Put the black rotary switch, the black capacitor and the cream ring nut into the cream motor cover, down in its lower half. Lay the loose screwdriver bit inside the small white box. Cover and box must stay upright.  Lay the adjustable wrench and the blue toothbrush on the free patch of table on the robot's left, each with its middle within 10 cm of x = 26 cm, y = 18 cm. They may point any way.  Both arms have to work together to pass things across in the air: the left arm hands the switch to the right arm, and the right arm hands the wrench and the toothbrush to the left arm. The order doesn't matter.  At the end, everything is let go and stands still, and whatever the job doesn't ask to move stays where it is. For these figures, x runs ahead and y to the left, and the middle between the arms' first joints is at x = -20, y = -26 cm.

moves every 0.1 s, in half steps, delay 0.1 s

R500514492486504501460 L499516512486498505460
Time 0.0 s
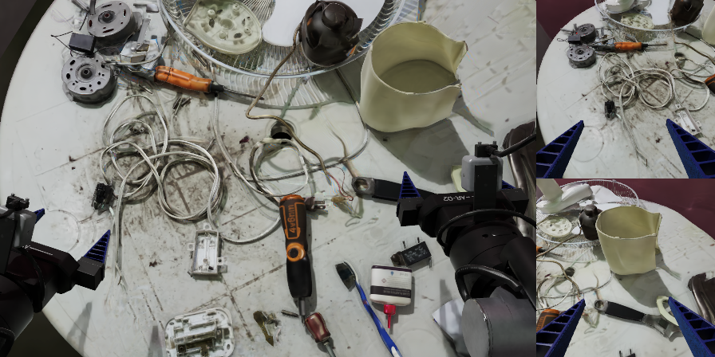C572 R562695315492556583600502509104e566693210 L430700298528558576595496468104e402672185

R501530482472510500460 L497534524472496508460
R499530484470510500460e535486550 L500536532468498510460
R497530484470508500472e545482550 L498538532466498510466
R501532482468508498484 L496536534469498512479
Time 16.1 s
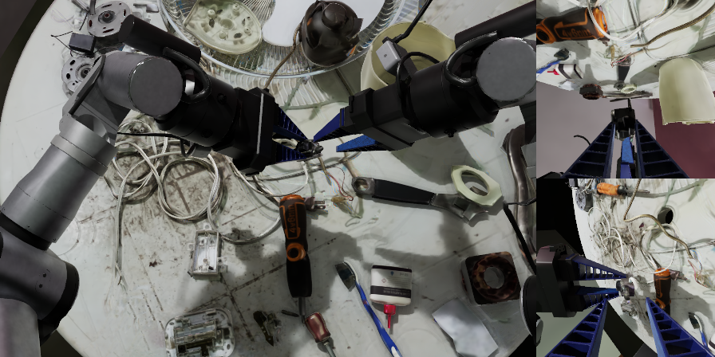C572 R519694324430571505571571496049e583647262 L514699324570571495507500600026e430652271

R486514499
R490516499
R488518501
R490514499
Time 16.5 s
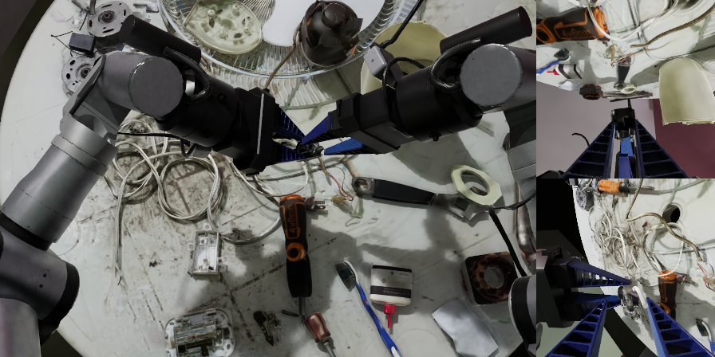C572 R515696324429570505570571496049e581649263 L514699324570571496507500600026e430652271

R494512498
R492514500
R494512498
R496508498
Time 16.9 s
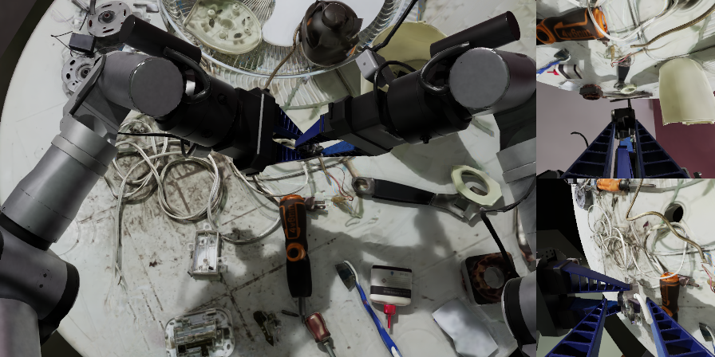C572 R514698324429570505570571496049e580650263 L514699324570571496507500600026e430652271

R496510500
R494510498
R496508498
R496508500
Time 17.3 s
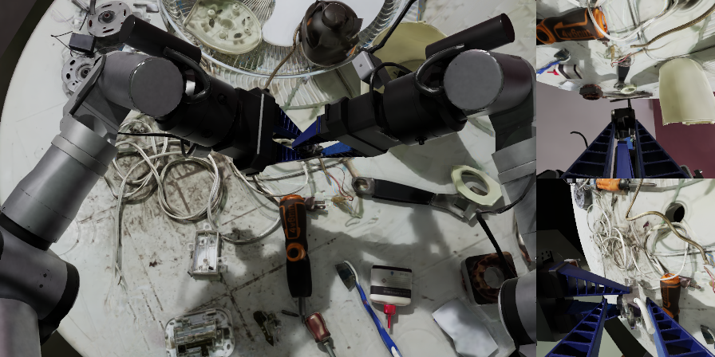C572 R513699325429570506570571496049e579650263 L514699324570571496507500600026e430652271

R496508500
R496508500
R498504500500500498460
R500502498500500498460
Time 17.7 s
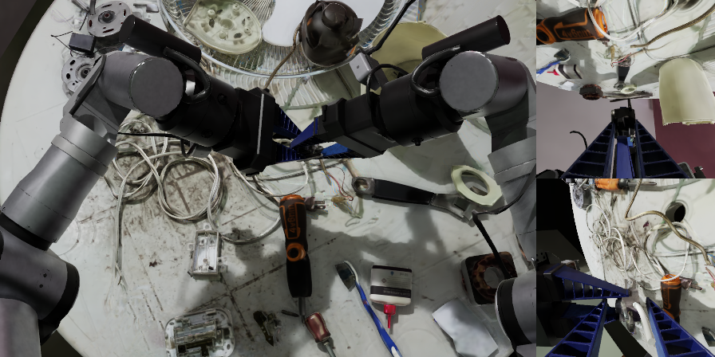C572 R512700324429571505571571495035e578651263 L514699324570571496507500600026e430652271

R500500500500500500465
R498498500500500502475
R498500498500500500475
R498498500500500500475
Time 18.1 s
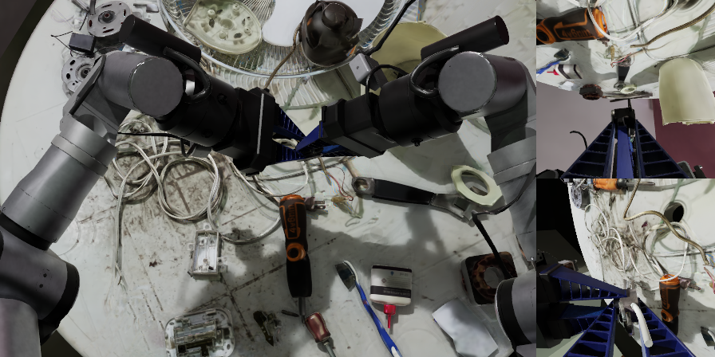C572 R512701325430571505571570495026e578651263 L514699324570571496507500600026e430652271

hold
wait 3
L500500500500500500523
L500500500500500500523
L500500500500500500518
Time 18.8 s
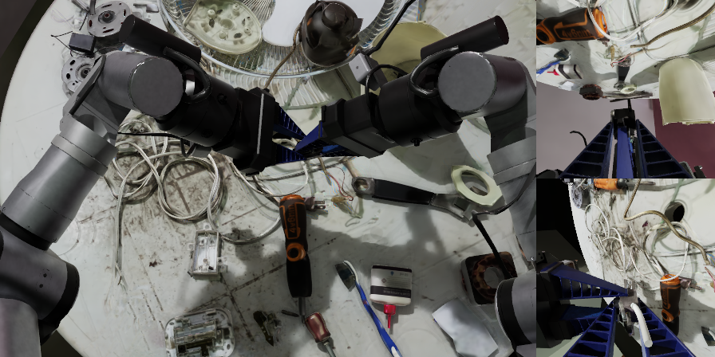C572 R512700324430571505571571495026e578650263 L514699324570571496507500600045e430652271

R504504500
R502502500
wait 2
L486486501
L470472502
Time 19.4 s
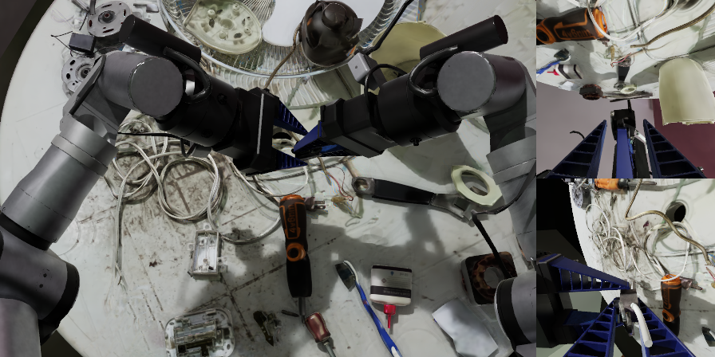C572 R512700324430571505571571495026e578650263 L513699324570571495507500600047e429652271

L458458504500498500466
L454450503500498500466
L460456502500500498480
L470466504
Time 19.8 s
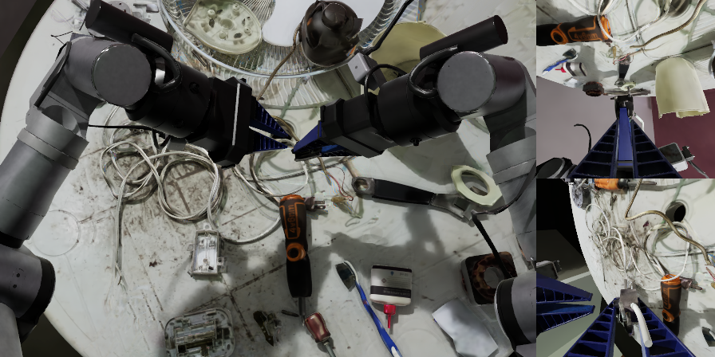C572 R512700324430571505571571495026e578650263 L505691325570571496506500600015e424649271

L486482501
L494492502
hold
hold
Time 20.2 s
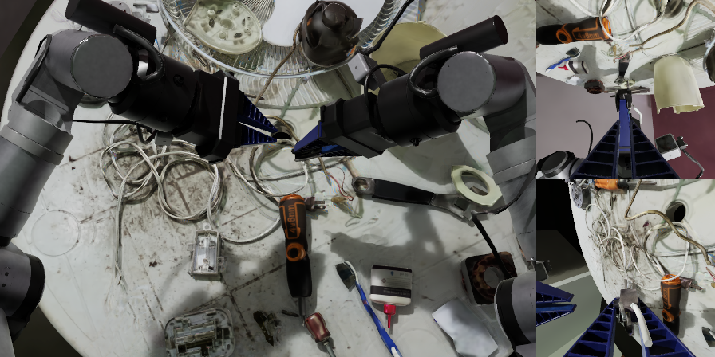C572 R512700324430571505571571495026e579650263 L502688325570571496506500600014e422647271

R519494513506502494490
R537486526511504487490
R542482532513506485490
R538482532513506485490
R538484534513506483490
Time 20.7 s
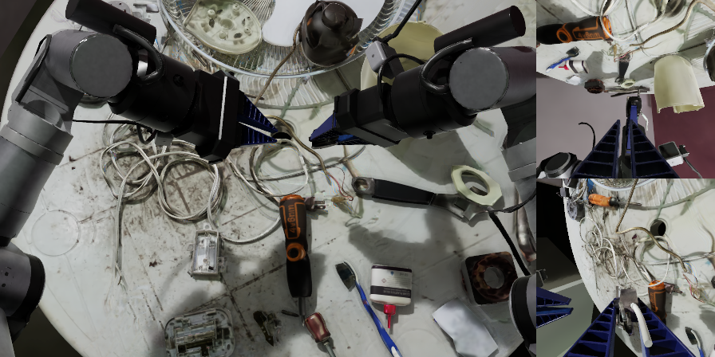C572 R520698330438577514577563497026e582647263 L502688325570571496506500600014e422647271

R538482534513506483490
R538484534513504485490
R538486536515504485490
R538488538515506485490
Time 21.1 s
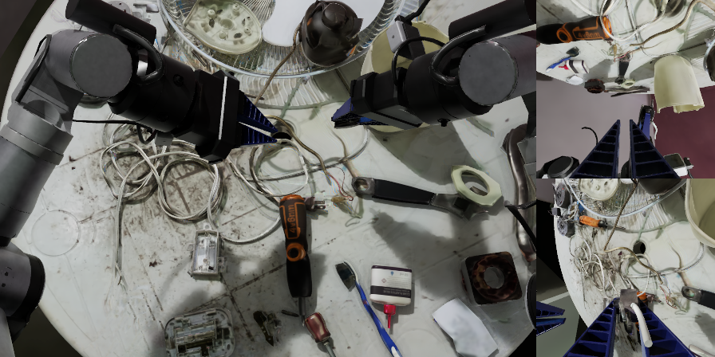C572 R529695338448582525584554500026e584643263 L502688325571571496506500600014e422647271

R536488538513506485490
R536490538513506483490
R536490540513506483490
R536492540513504485490
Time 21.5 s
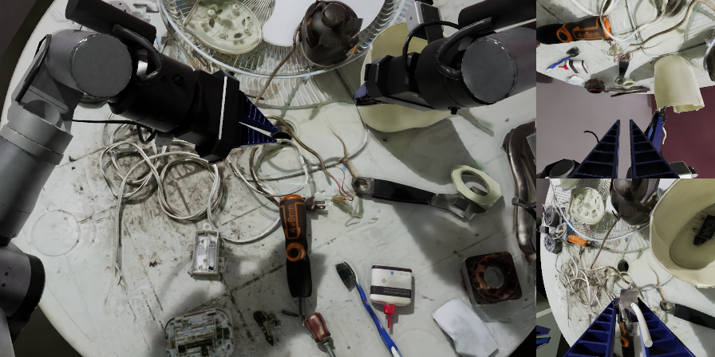C572 R536694345458584534590545500026e585641264 L502688325571571496506500600014e422647271

R534494542513506485490
R536498542513506483490
R534496540513506483490
R532500540513506483490
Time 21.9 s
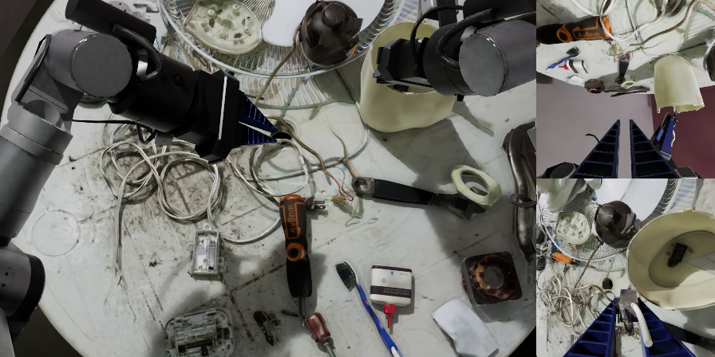C572 R546693355472585545595532499026e584638265 L502688325571571496506500600014e422647271

R530502540513506485490
R526514537511504487490
R522526533509504489490
R515538525506502492490
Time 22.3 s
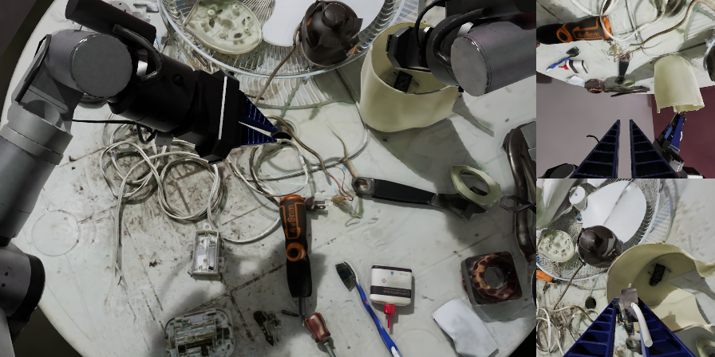C572 R552696363482582554597523498026e581639266 L502688325571571496506500600014e422647271

R511546519504500494490
R505552512
R502556506
R500552504
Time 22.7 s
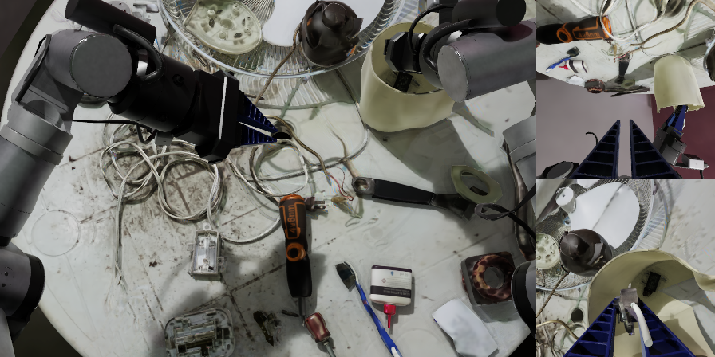C572 R553705366484582556598520498026e577641266 L502688325571571496506500600014e422647271

R500548502
R498538500
R498532498
R498518498498500500516
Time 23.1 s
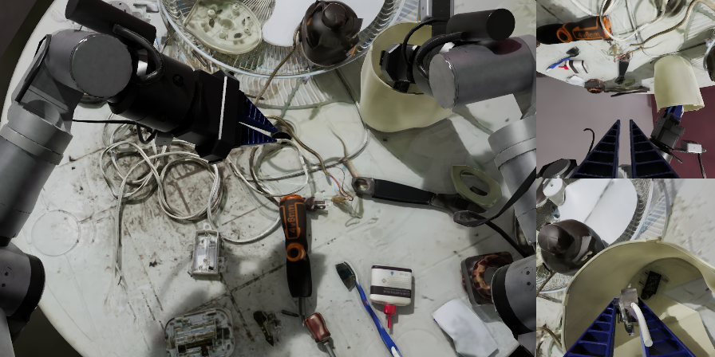C572 R554713367484582556598520498026e574644267 L502688325571571496506500600014e422647271

R498508498498500500516
R496498500500500500513
R494498500
hold
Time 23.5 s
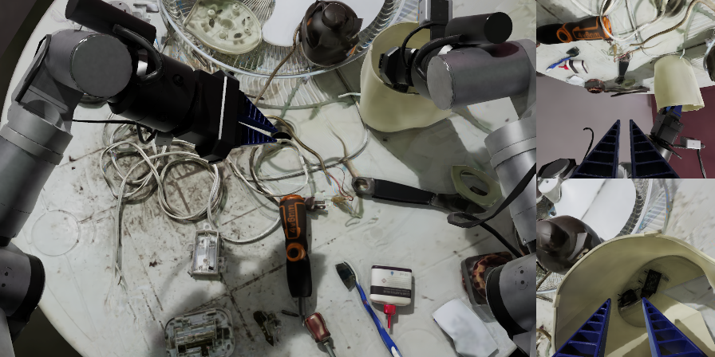C572 R553714367484582555598520498041e573644267 L502688325571571496506500600014e422647271

hold
hold
R498474492498500496500
R497448484498502492500
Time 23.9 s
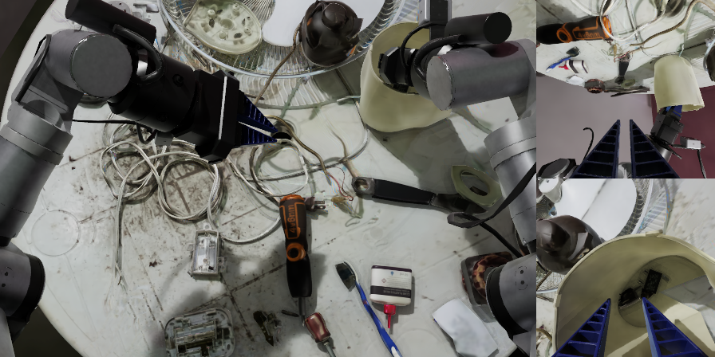C572 R554713365486583554598519496041e575643267 L502688325571571496506500600014e422647271

R499418478499500486500e532486494
R500404468497500482500e526478497
R508406462497502486500
R522412457497502484500
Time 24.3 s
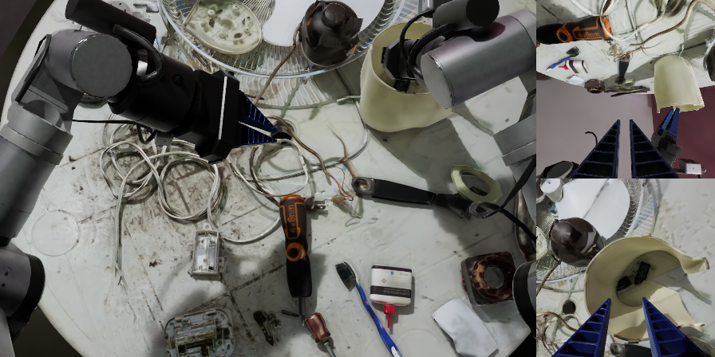C572 R555696358496586551600508494041e581640266 L502688325571571496506500600014e422647271

R522434463499502486500
R515452473499500490500
R509478483
R502490498
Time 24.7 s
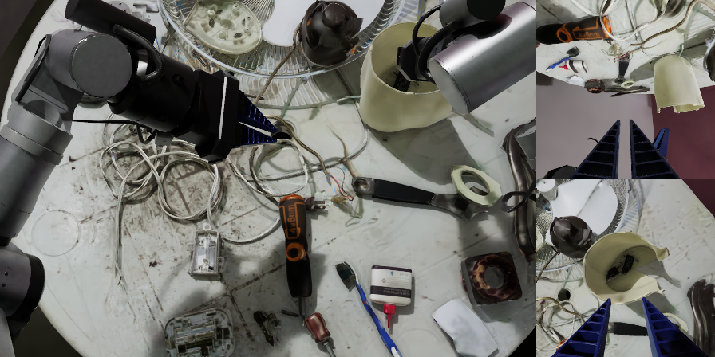C572 R559686352503587550600500493041e585635265 L502688325571571496506500600014e422647271

hold
hold
hold
R511502481500508500490 L501512480500500504500
R526506461500514500490 L502524460500500508500
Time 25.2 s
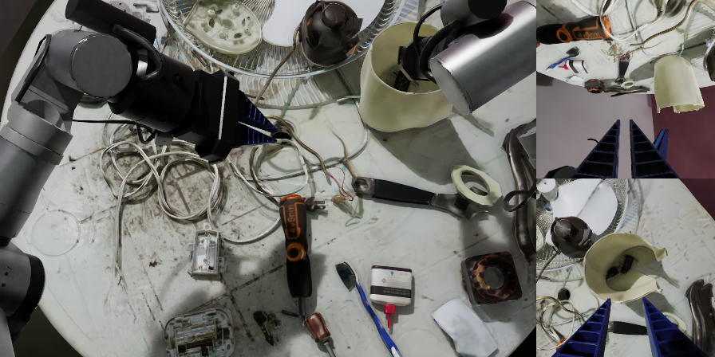C572 R560685351505587550600500491037e587636264 L502688324570571496506500600014e421648270

R534514454498514500494 L501536450501502510500
R532516456498516502500 L503534450501502510500
R530518458498516502500 L503534450501500510500
R530520458498516500500 L501534450501500510500
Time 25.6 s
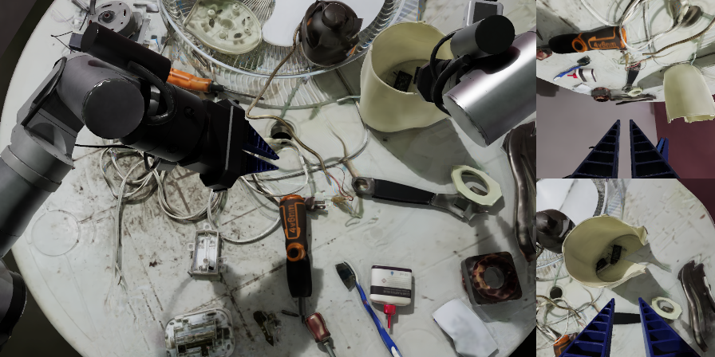C572 R567689341510587548598501479031e594638259 L503694314565576497506500600014e415651266

R530526460498518500500 L501534450501502510500
R530530462498516500500 L503532450500502508500
R530534464498516500500 L503532450500500508500
R528534466500518500500 L501534450499500510500
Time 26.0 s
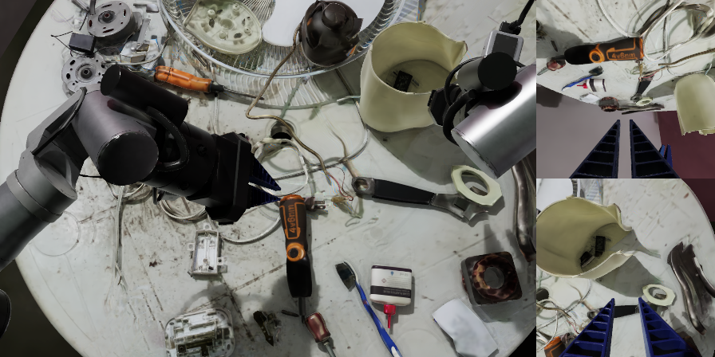C572 R573695333516588545594501466031e599641254 L503701304560580497506499600014e411652263

R528538468498516500500 L501532450499502510500
R526540471498516502500e521506479 L503532450500500508500
R527542473498516502500e519504481 L503532450500500508500e493520484
R526546471498514500500 L501532448501502510500
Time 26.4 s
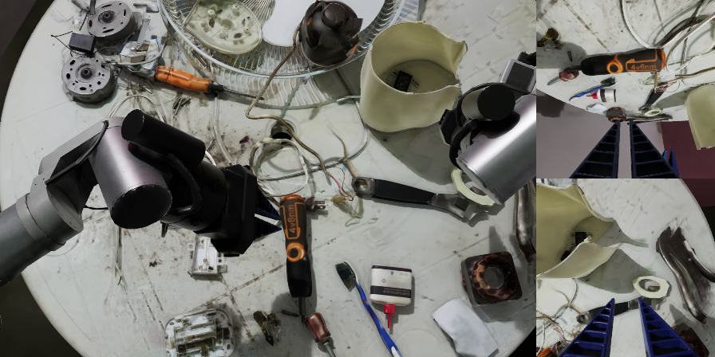C572 R579703327520589542589501455031e603644250 L503707295554584497506500600014e409654260

R527546473498516500500 L505532452500502508500
R527546475498516500500 L503534450500502508500
R525546475498516500500 L503536452498500508500
R525548473496516500500 L505538452498500508500
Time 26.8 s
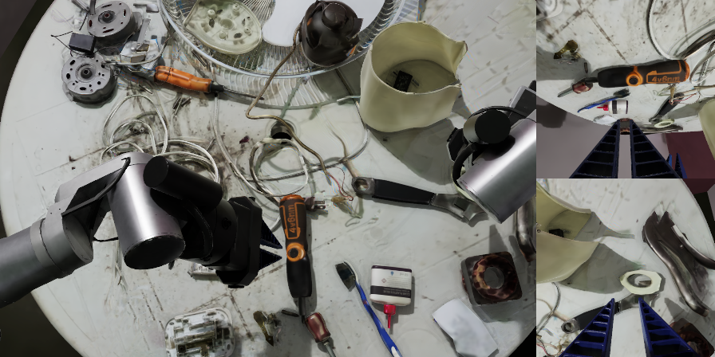C572 R583711323524589539584501445031e605647247 L503713287549587498506499600014e409657258

R525548475496516500500 L506540456501500510500
R525548477498516500500 L506540456501502510500
R519544479498514500500 L506542458498502508500
R517538481498512500500 L504544460498500508500
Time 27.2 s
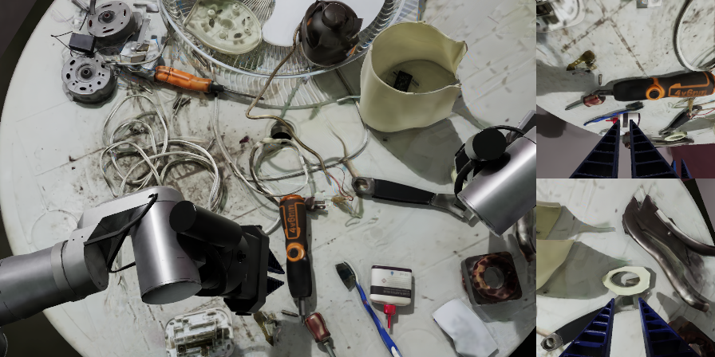C572 R589721318529590533576500435031e606650244 L505722278542591498506499600014e411661257

R513532485498510502500 L504540466498500508500e515530487
R511528487498508502500 L504534470498502506500e515528487
R506516494 L503520484
R506514494500504500500 L501516486500500504500
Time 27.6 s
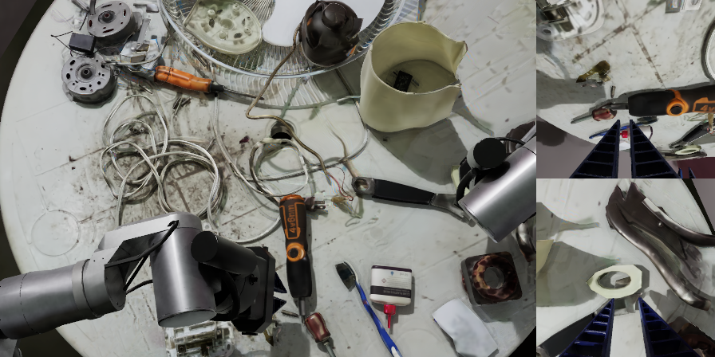C572 R592726315530590531572500431031e606652242 L505728272538592497507500600014e413666255

R506516494 L503520486
R504512494 L503514486
R502510496498504500500 L501512490498498502500
R504510496 L504514492
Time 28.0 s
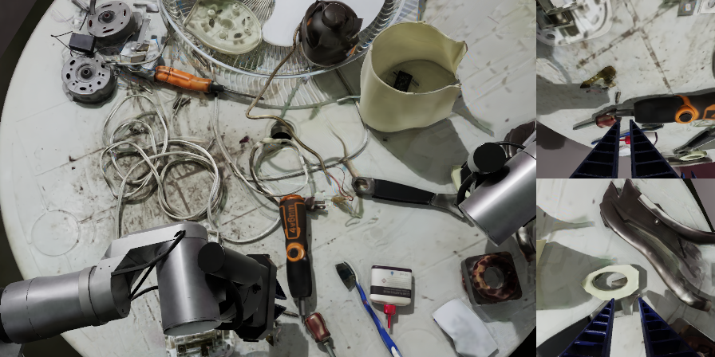C572 R593728315530590530570500429031e606653241 L505731271536593498506499600014e414667254

R502508496 L502512492
R504506498500502500500 L500512494500500502500
R504508496 L502512494
R502508496 L502510492
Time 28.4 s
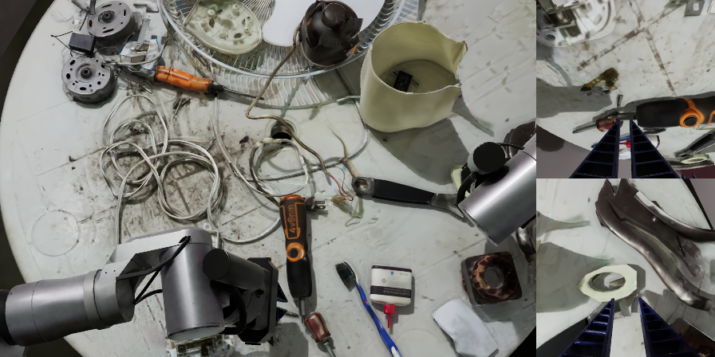C572 R593729314531590530570500428031e606654241 L506733270536593498507499600014e414668254

R502508498500502500500 L500508494498498502500
R502506498 L502508496
R500506496 L502510496
R500504498 L500508496500500502500
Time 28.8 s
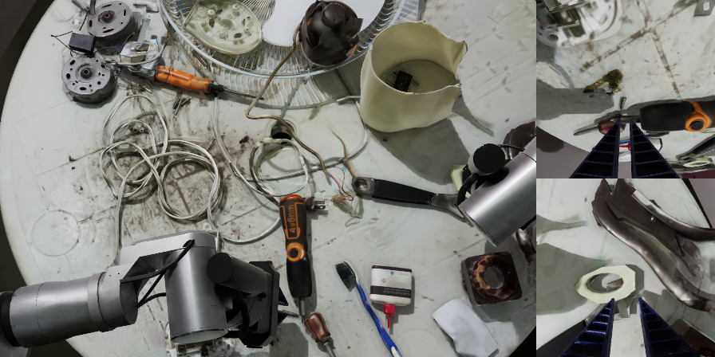C572 R594730314531590529569500427031e606654241 L506734269535594498506500600014e415669254

L500506496
L500504498
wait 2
R502504500
R504508502500498500500
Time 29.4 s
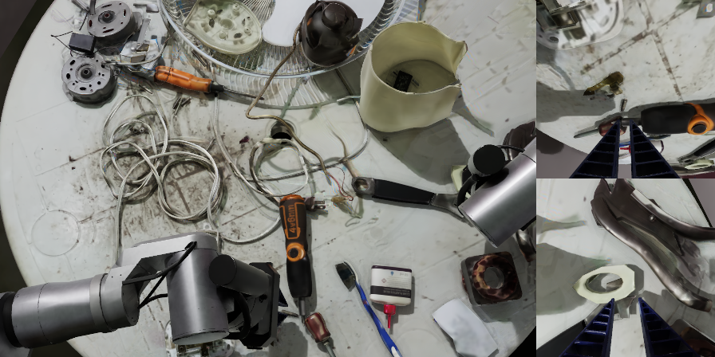C572 R594730314531590529569500427031e606654241 L506735268534594498507500600014e415669254

R506510502500494500500
R506508500
R508506500500496500500 L502504500
R508506502 L504508500
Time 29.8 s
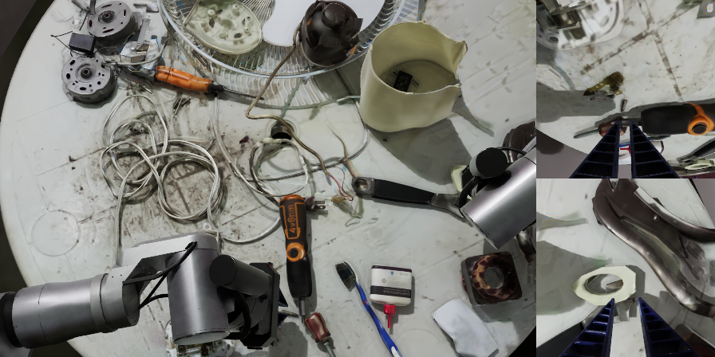C572 R594732314530590531571500430031e606654240 L506735268534594498506500600014e416669254

R510506501500496498500 L504510498
R508506502 L502508498
R508508502 L502508500
R508508502 L504510500
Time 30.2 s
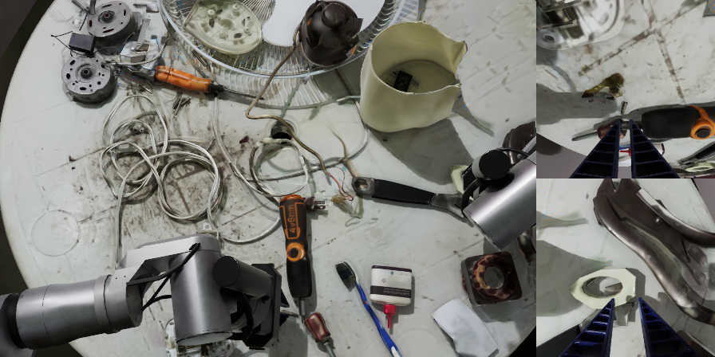C572 R595733315530590531573500431031e607655240 L507737268534594498506500600014e416670254

R506508502498498500500 L504510498
R504508502 L502508498
R502508502 L502510500
R500508504 L504510500
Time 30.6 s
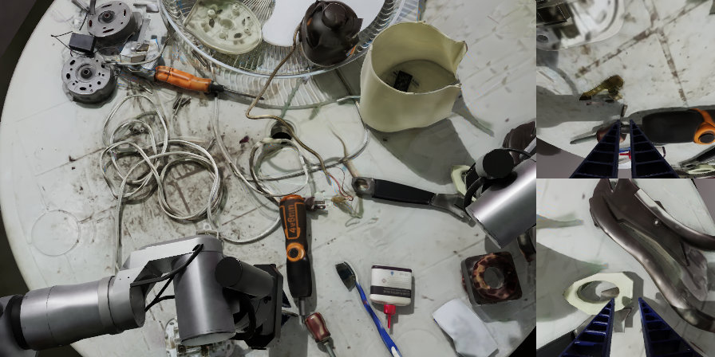C572 R597734315530590531573499432031e606655240 L507738268534594498506500600014e417671253

R502508504 L504510498
R502506504 L504508498
R502508504 L502508498
R502508504 L502508500
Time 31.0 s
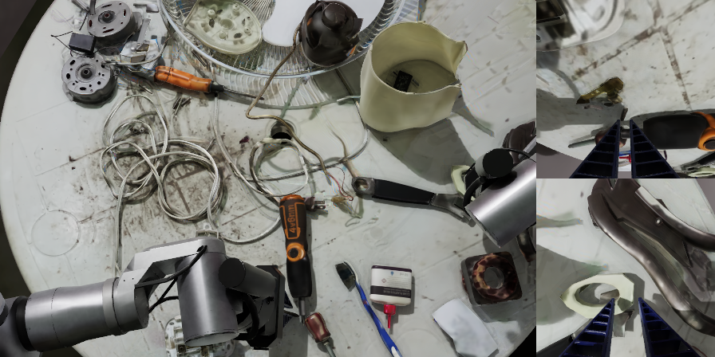C572 R597737316529590531573499432031e606656240 L508740268534594498506500600014e418671253

R504508504 L502510500
R502506504 L502508500
R502506504 L502506498
R502508504 L502504498
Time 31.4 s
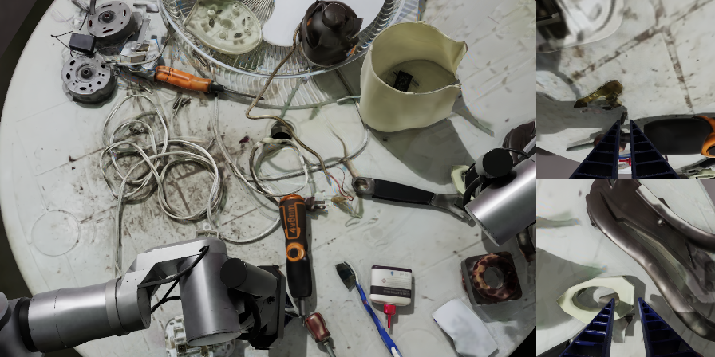C572 R598738316529591531573499432031e605656240 L508742268534594498506500600014e419672253

R504508504 L502504498
R502506502
L502504500
L502506500
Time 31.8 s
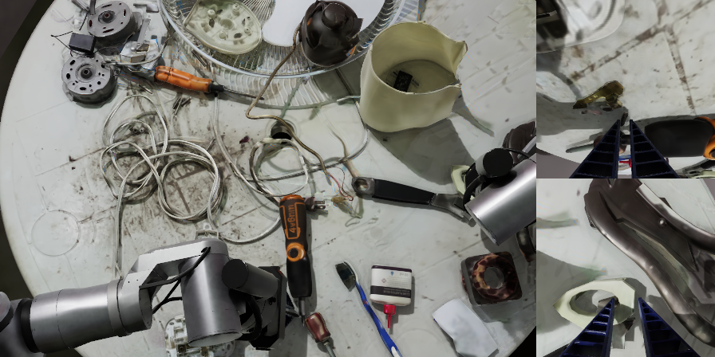C572 R598739317529590531573500432031e605657241 L509743268534594498506500600014e419672253

L500504500
L498504498
L500500500
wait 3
R500500500500500500469 L500500500500500500486
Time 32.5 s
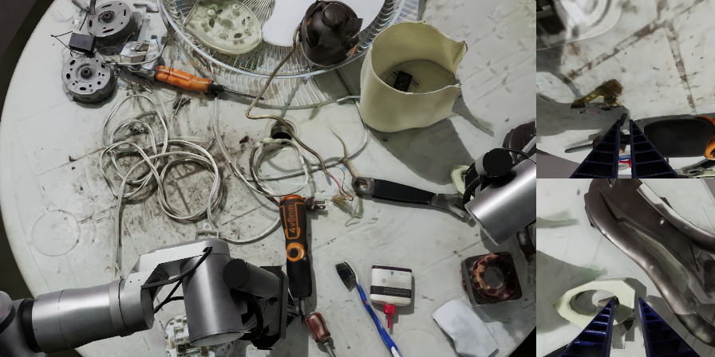C572 R598739317529590531573499432031e605657241 L509743268534594498506500600014e419673253

R500500500500500500469 L500500500500500500486
R500500500500500500479 L500500500500500500494
R500500500500500500479 L500500500500500500494
R500500500500500500479 L500500500500500500494
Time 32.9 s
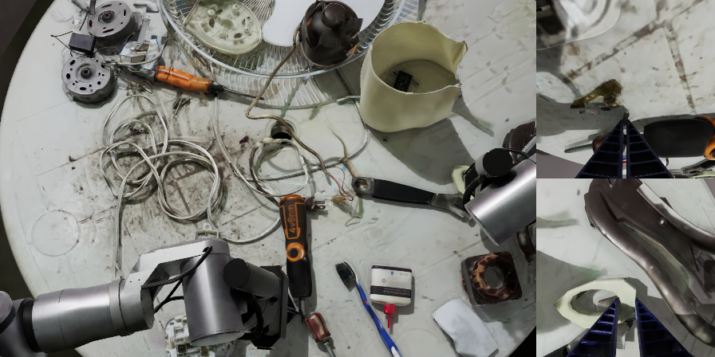C572 R598739317529590531573499432022e605656241 L509743268534594498506500600006e418672253

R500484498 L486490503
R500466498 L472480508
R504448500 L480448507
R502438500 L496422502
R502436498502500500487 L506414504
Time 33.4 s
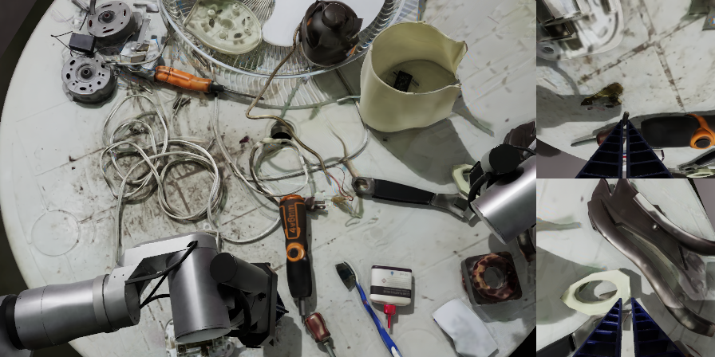C572 R598731315530591530574499432000e607653240 L505734269533594497506501600006e416669254

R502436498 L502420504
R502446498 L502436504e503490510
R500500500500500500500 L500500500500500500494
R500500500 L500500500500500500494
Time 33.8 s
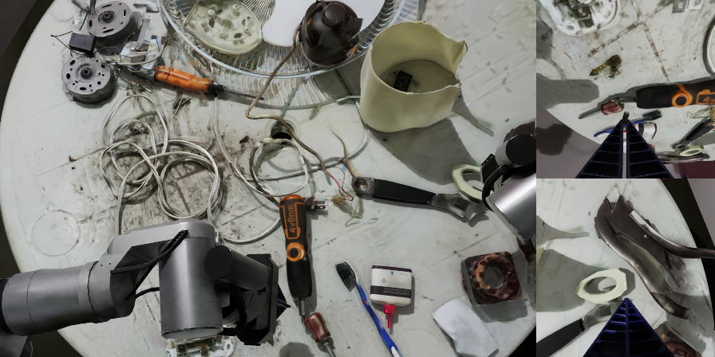C572 R599723315529590531574499433000e610649240 L506724269534594498506500600006e415665257

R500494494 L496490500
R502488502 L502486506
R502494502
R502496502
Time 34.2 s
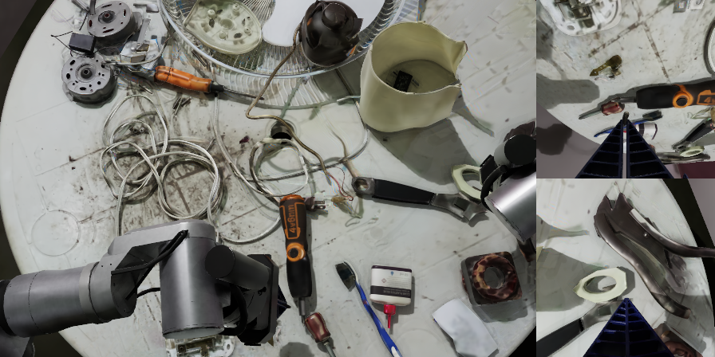C572 R598723314529591530574498433000e610649239 L505723269533594498506500600006e416666257

R498514506502490500529
R497534510502480502529
R500550504500480500519
R502552506500482500500
R502552508500488502500
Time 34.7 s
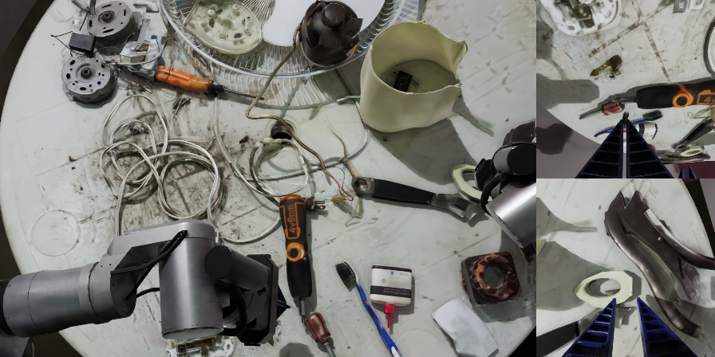C572 R598730317524590536583500445028e610652238 L505723269533594498506500600006e416666257

R511550509
R510540507
R508528504
R506518504
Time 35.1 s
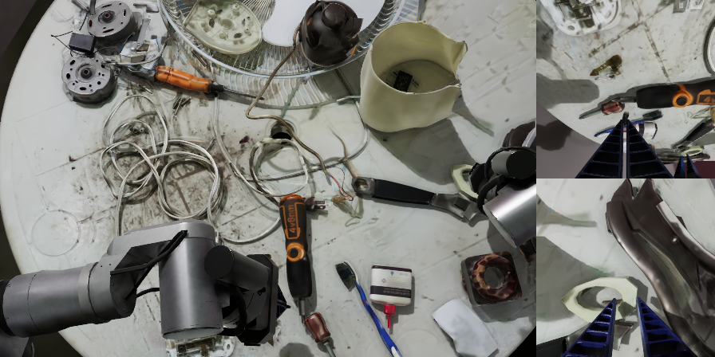C572 R599737319523590537584501446028e608654239 L505723269533594498506500600006e416666257

R502516504
R500510502500500498472
R500504500500500498472
R498502500500500500477
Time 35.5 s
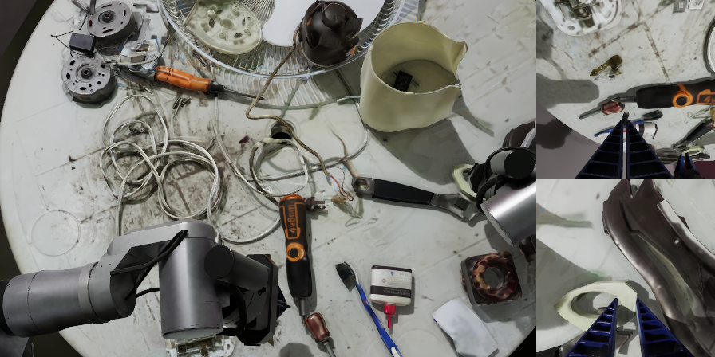C572 R600740320523590537584500446024e607655239 L505723269533594498506500600006e416666257

R498502498500500500477
R498502498498500500477
R500478498
R500456496
R504422498
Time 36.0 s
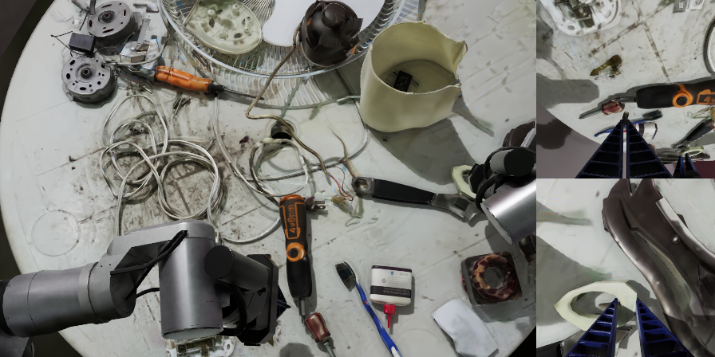C572 R600736319524591535584499446024e608653239 L505723269533594498506500600006e416666257

R502406496
R502416500e517476489
R500436498e512486491
R500468496
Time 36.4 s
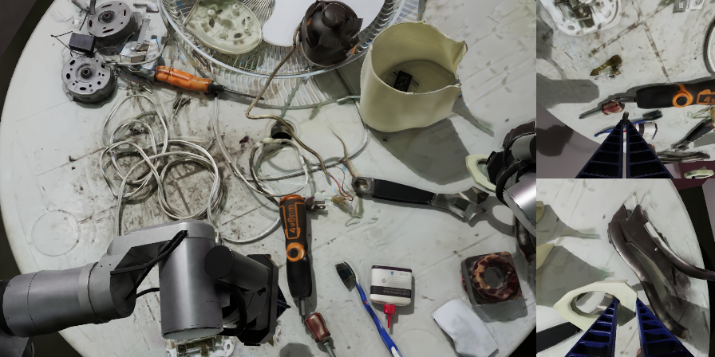C572 R600720318523590536584500446024e611648238 L505723269533594498506500600006e416666257

R502490500
hold
hold
R493482512502496498490 L490502509502512500495
R483466527502492496490 L481502515504524500495
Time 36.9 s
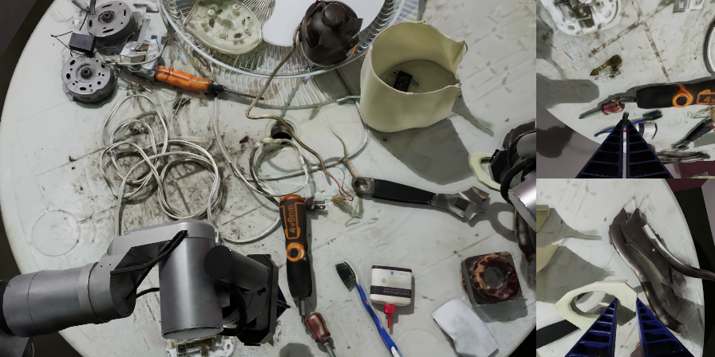C572 R600718318524590536584499446024e612647238 L505723269533594497508500600006e415665257

R476458533502488496490 L475502523506526502495
R478460531502488494490 L477502521506526502495
R478460531502490494490 L477504523506526502495
R478460531502488494490 L475504523506528502495
